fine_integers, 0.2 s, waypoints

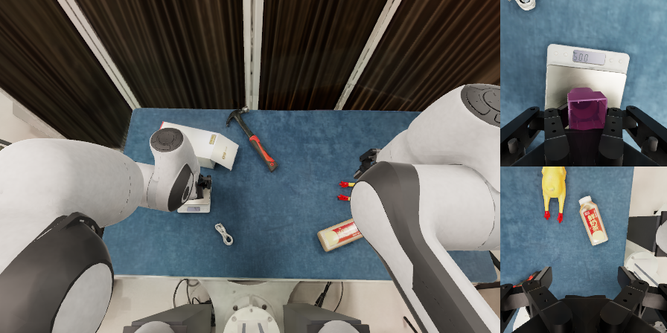R 335 -246 308, 1 2 -100, -100 1 -1, 85. L 447 172 28, 0 0 -100, -12 99 0, 11. Camera 164 3 856, 40 -1 -92, 0 -100 1
33520,-24556,30813,-21941,22172,89,8498,44698,17172,2777,1947,-31312,18,1052

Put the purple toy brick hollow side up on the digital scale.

33517,-24556,30810,-21941,22172,91,8500,44751,17164,2819,1973,-31339,-34,1106
